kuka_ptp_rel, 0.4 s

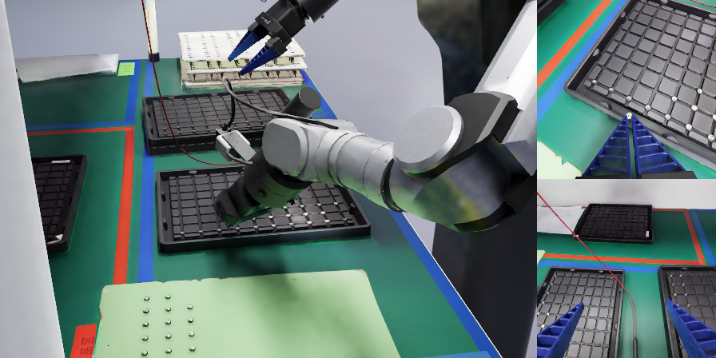R joints 34 -45 -33 -140 -61 50 -89, 328 -386 230, 81 11 -58, 12 -99 -2, 103. L joints -46 34 -65 -97 35 40 74, 378 -74 49, 35 -62 -71, -87 -49 0, 7. Camera 467 914 616, -14 -89 -44, -99 15 0

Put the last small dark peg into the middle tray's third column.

L: PTP_REL {A1 -2.22, A2 -6.39, A3 -2.59, A4 3.00, A5 -0.35, A6 0.95, A7 1.48}
L: GRIP(0.0)
